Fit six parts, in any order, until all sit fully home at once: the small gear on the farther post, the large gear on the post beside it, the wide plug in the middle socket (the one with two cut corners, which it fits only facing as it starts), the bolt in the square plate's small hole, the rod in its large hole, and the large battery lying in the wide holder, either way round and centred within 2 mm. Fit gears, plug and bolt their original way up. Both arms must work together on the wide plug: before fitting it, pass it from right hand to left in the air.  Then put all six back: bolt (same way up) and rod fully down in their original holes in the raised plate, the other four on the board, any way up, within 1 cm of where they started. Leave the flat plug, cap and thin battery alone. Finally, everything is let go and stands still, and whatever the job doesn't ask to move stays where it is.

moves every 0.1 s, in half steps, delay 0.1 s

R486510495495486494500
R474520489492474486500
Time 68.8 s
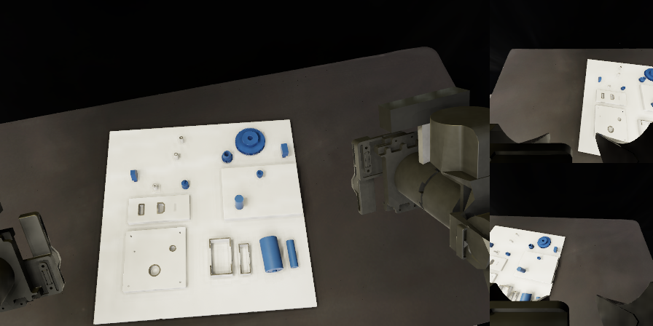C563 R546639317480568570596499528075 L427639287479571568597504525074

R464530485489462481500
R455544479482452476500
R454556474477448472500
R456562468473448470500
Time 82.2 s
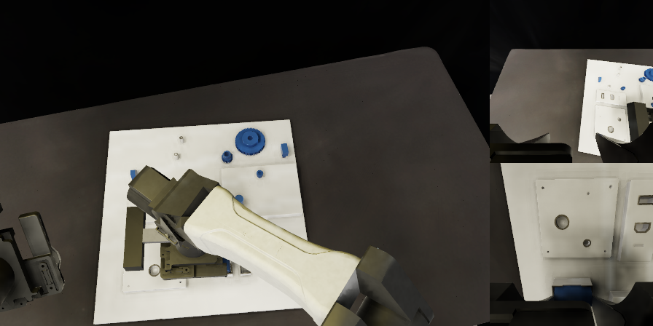C563 R490683298492600499491500600056 L427639287479571568597504525074

hold
hold
R498502501501500502519
R498502501501500502519
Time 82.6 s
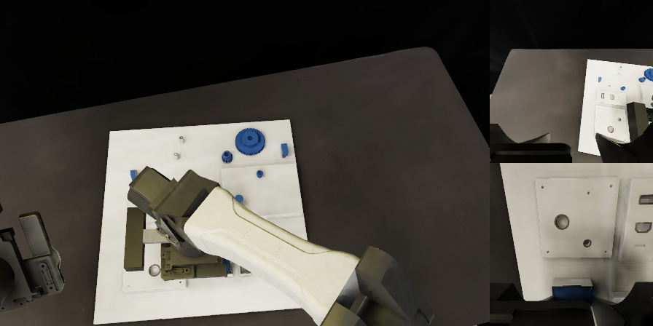C563 R490684298492600499491500600062 L427639287479571568597504525074

R500502500501500502513
hold
R502496499
R500492500
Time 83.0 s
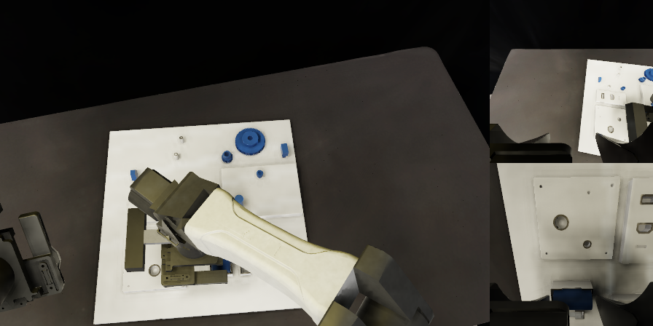C563 R490685298492600499491500600075 L427639287479571568597504525074

R500492500
R500476500
R500460500
R500444500
R500428500
R503424498
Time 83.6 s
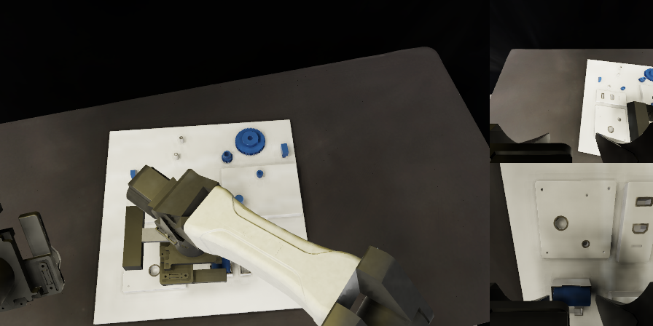C563 R489682299491600500491499600074 L427639287479571568597504525074

R508424494
R511428492
R513432490
R519444499496500495500
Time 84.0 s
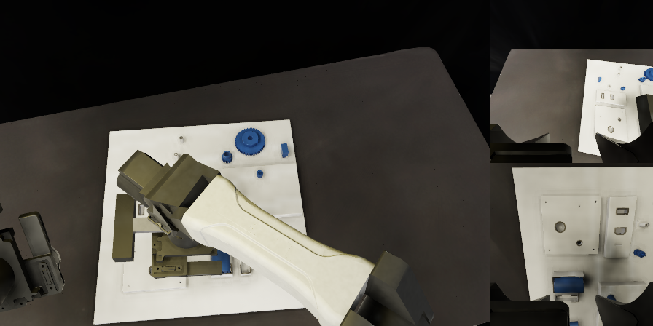C563 R488671300489599502491497600074 L427639287479571568597504525074

R524456505495500494500
R525470514496510498500
R527486520498520501500
R528496524499534506500
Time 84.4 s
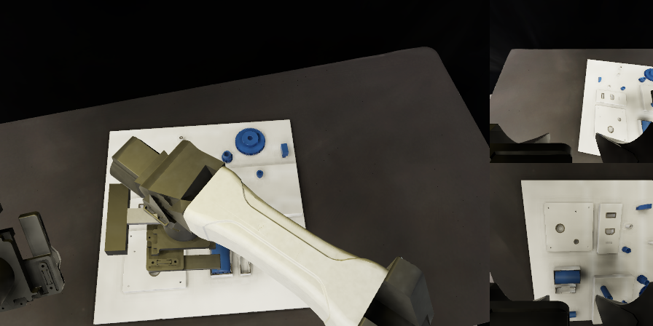C563 R488665300487599503492496600074 L427639287479571568597504525074

R526496528501544512500
R519488533506548518495
R511474539511550524495
R506462545514552529491
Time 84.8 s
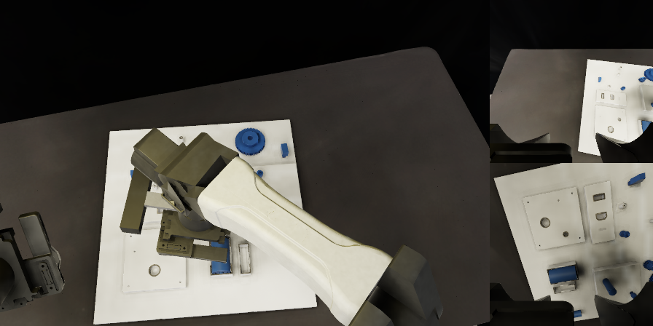C563 R492670304487599504515498599068 L427639287479571568597504525074

R504460549515552531491
R505466551517552530491
R505472551516552528491
R505474551515552526491
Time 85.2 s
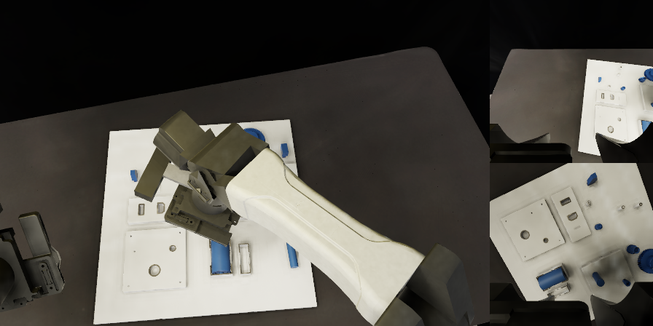C563 R493668309480597512536496593052 L427639287479571568597504525074

R505472551515552526500
R507472550516554528500
R509470546516554528495
R508470544517552527495
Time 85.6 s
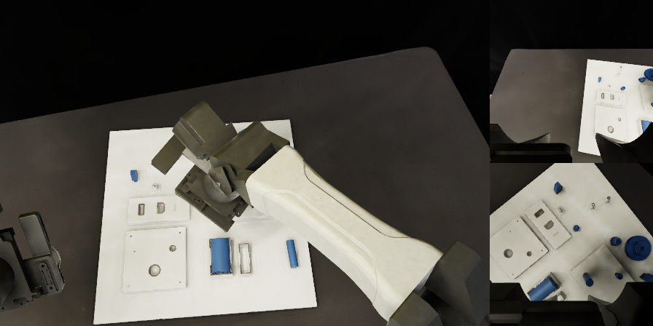C563 R494670314475594522561497579045 L427639287479571568597504525074

R503468545516550525500
R504482546514536519500
R507494547512522516500
R509514536508512511500
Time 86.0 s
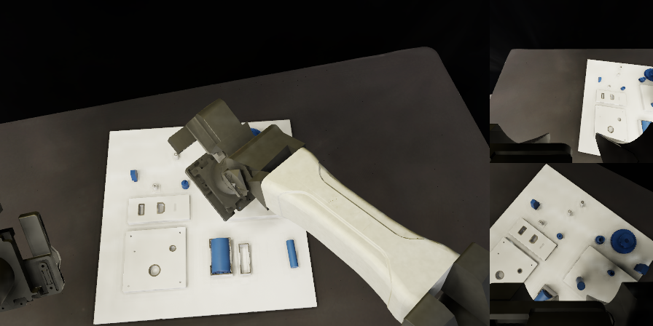C563 R494670319473591531574499568044 L427639287479571568597504525074

R509528526508508507500
R502518516506504505500
R500516513506502505500
R497514517508502507500
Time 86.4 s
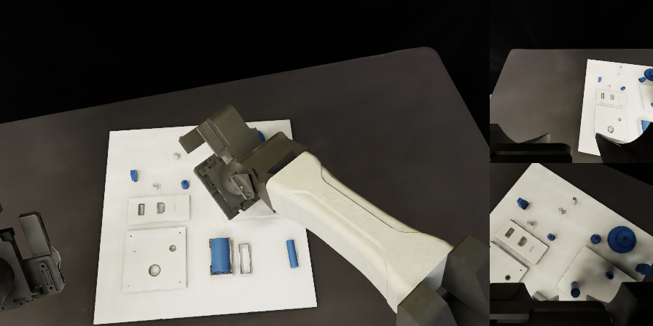C563 R495676321473591533576499565044 L427639287479571568597504525074

R501522514505502506500
R501516512504502505500
R500510513504502505500
R500510513
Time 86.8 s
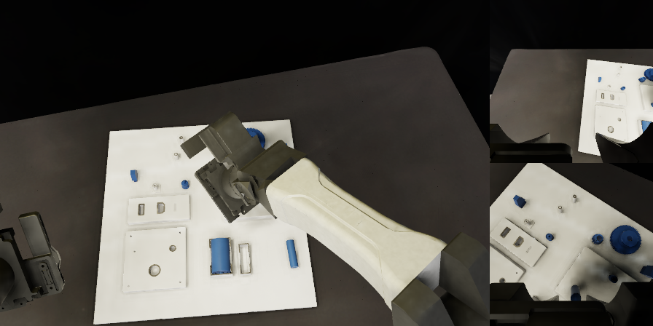C563 R495679321472590534576499565044 L427639287479571568597504525074

R502514509
R503516508
R505518506
R503520508
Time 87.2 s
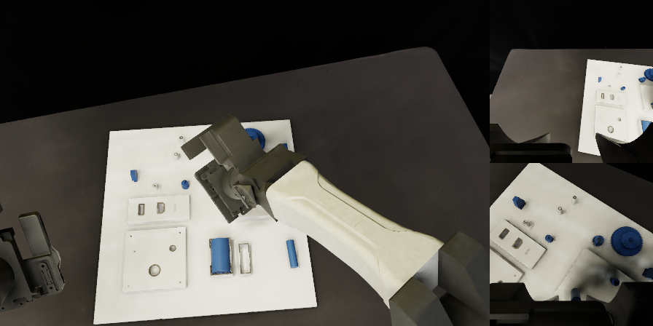C563 R495681322471589535576499565044 L427639287479571568597504525074

R505518506
R504514505
R504512505
R505512504
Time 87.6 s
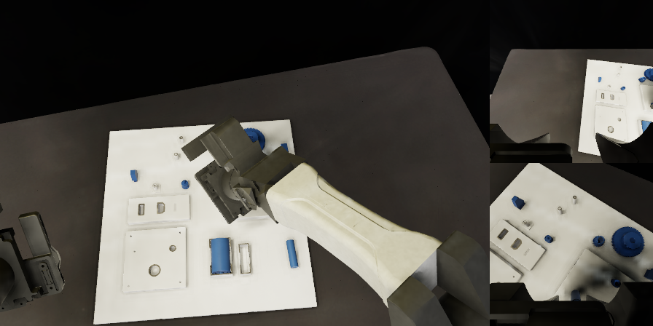C563 R494682322470589536576499565044 L427639287479571568597504525074

R505512504
R507512502
R505510504
R507510502
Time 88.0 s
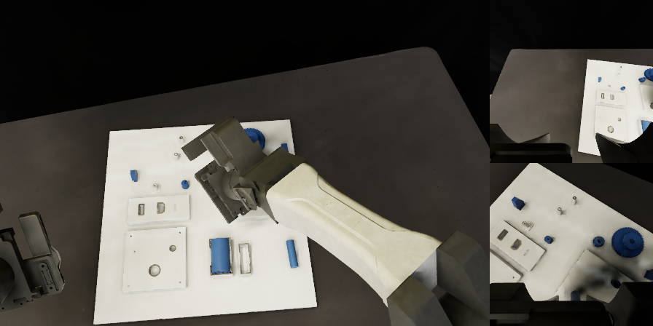C563 R494682322470588536576499565044 L427639287479571568597504525074

R503508500
R500504500
hold
hold
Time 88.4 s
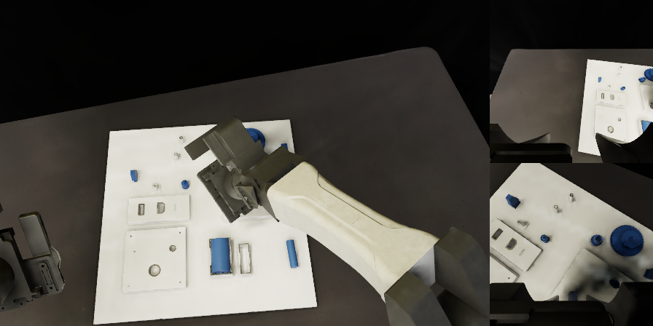C563 R495683323471589536577499564044 L427639287479571568597504525074

hold
hold
R500498500500500500460
R500498500500500500460
R500498500500500500471
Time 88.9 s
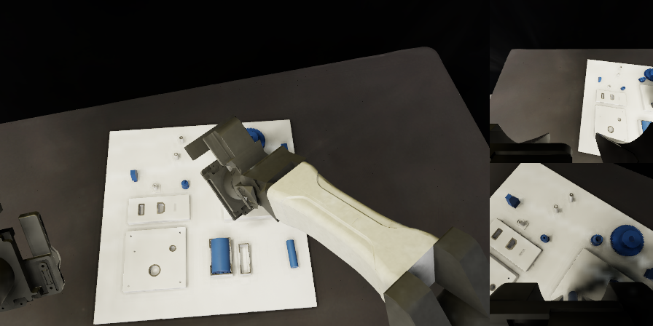C563 R495683323471589535577499564022 L427639287479571568597504525074

R500500500500500500487
R500500500500500500487
R500498500500500500487
R500494500
R500488500
R500482500503500500490
R500474500504500502490
R500468497
R500460497505500504490
R500444497505500504490
R500430497505500504490
R499410498502500503490
R498394497501500502490
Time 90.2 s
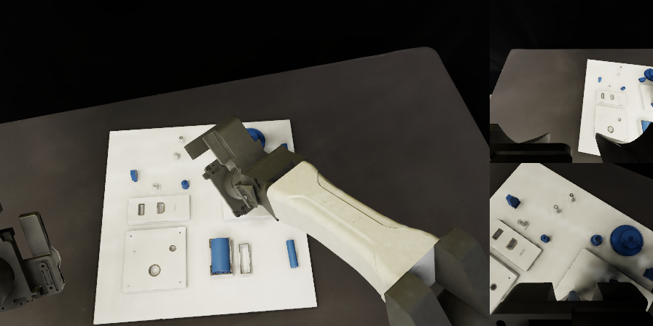C563 R495682323472589535577499564014 L427639287479571568597504525074

R481398481500494500490
R467416465499490498490
R454448442496484495490
R440472422494478492490
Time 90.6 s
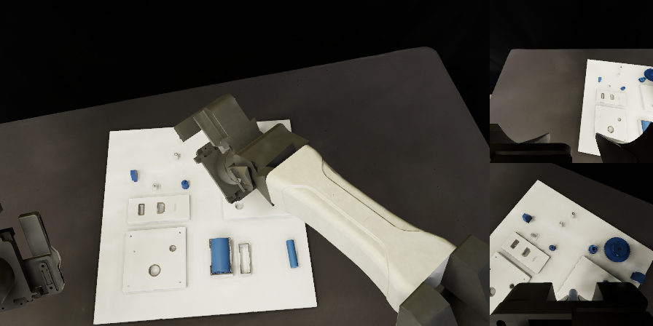C563 R490670323469588536575500566014 L427639287479571568597504525074

R438486419493476490490
R439494428493478490490
R442500436493480490490
R450500442496482491490
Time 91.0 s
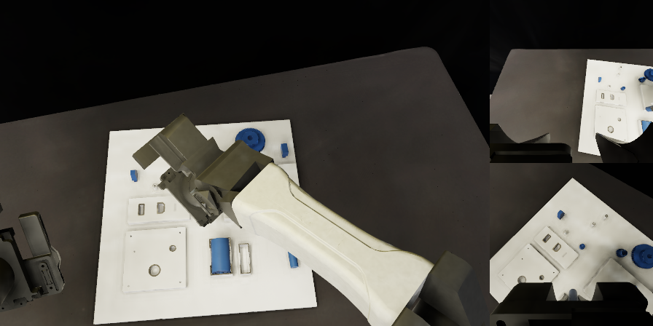C563 R480669313467590530566500575014 L427639287479571568597504525074

R446500440496482491490
R442498436496480491490
R459494455497486492490
R463496453497486492490
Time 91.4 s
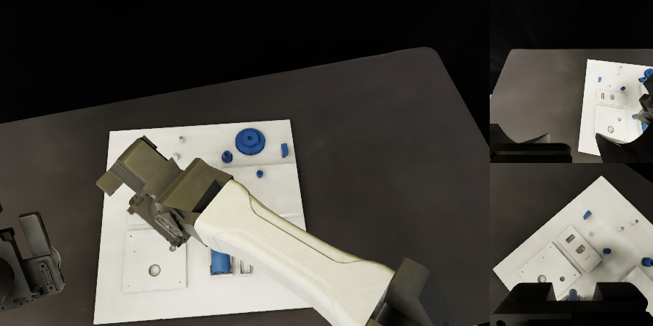C563 R470670304467591524558500581014 L427639287479571568597504525074

R462496451497484492490
R456500451497482492490
R454504444497478492490
R472502456496482491490
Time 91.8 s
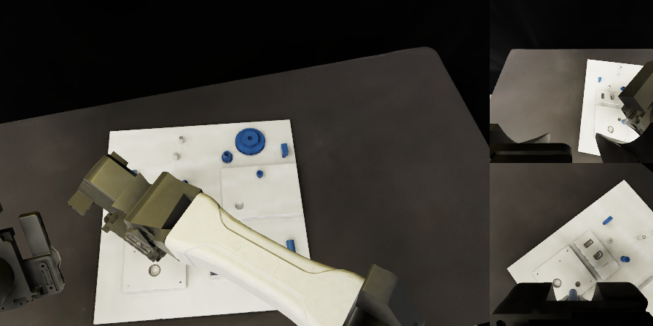C563 R463671298466592521552500585014 L427639287479571568597504525074

R484508465497488492490
R489510476498492494490
R491514477499494496490
R491510477499494496490
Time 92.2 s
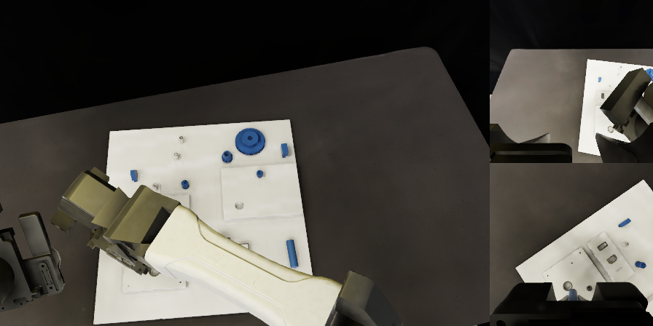C563 R459674294468593518548500587014 L427639287479571568597504525074

R491512482500494497490
R495514486
R497518490
R497520490
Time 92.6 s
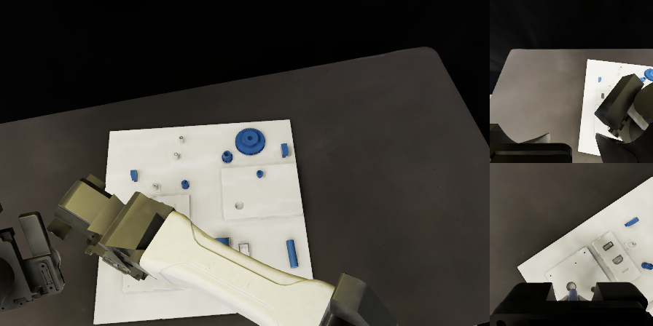C563 R459675293468593517547500588014 L427639287479571568597504525074

R494518492
R491514494
R491508494
R491504494
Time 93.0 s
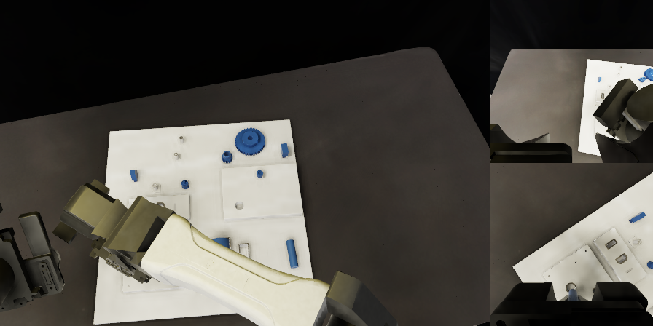C563 R459679292469594517547500588014 L427639287479571568597504525074

R491498494
R491498494
R492498493
R494498492
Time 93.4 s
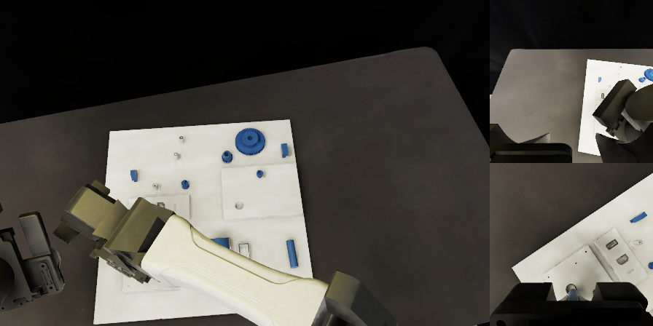C563 R459679293469593517547500588014 L427639287479571568597504525074

R494498492
R497498492
R498496497
R501496502
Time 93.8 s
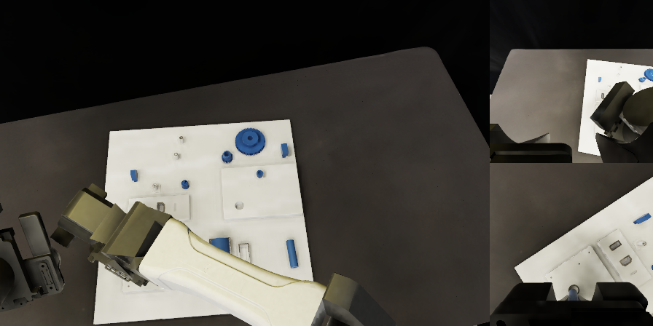C563 R458680291468593517546500589014 L427639287479571568597504525074

R502496503
R502494503
R502494503
R501494502
R501494502
R501494502
R501494502
R500494503
R501494502
R501494502
R501494502
R500494503
R501494502
R501494502
R501496502
R502500503502494499490
R502506503505488496490
R502508503504488495490
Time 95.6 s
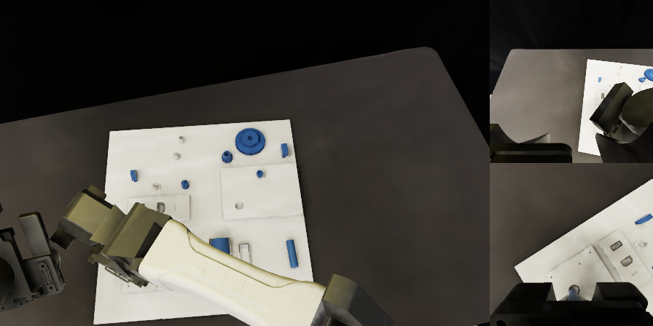C563 R458680291468593517545499589014 L427639287479570568597504525074

R503510500502492496490
R503512500
R503512500
R503514500
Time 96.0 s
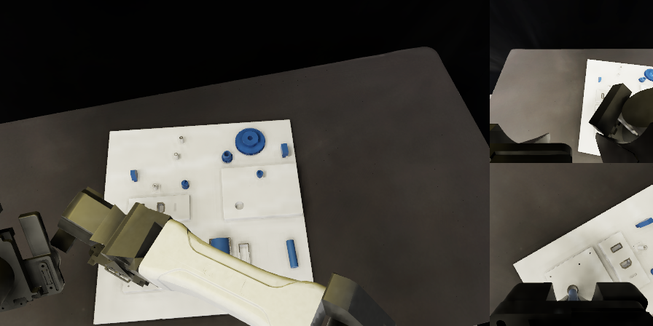C563 R459680292469593517541497591014 L427639287479570568597504525074

R502514499
R500512500
R498510501
R498508501
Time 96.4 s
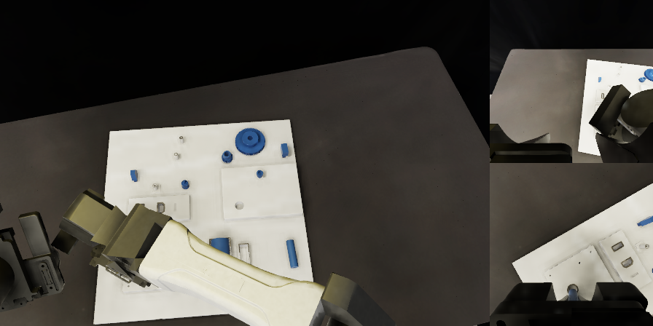C563 R459681292469594516541497591014 L427639287479570568597504525074

R498508501
R498508501
R498508501
R500508500
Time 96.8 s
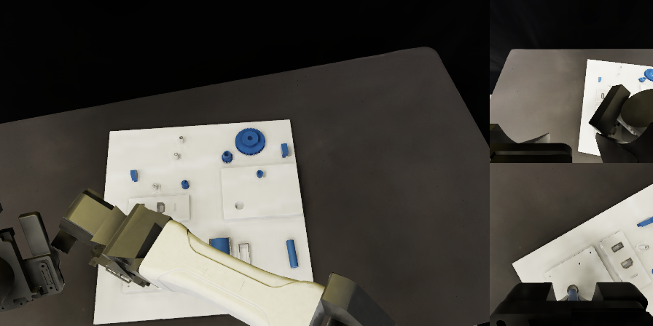C563 R459681292469594517541497591014 L427639287479570568597504525074

R500508500
R502508499
R502506499
R502508499
R502506499
R502506499
R502506499
R500506500
R500504500
R500504500
R500504500
R500504500
R500504500
R500504500
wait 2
